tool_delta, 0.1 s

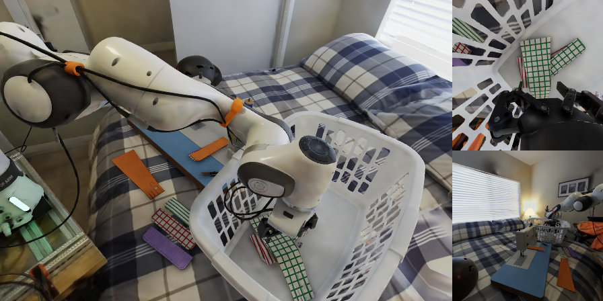R 169 632 304, 0 100 0, 98 0 20, 85. Camera 732, 1 70 71, 100 -2 0

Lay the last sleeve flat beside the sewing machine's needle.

R499497499500500500500
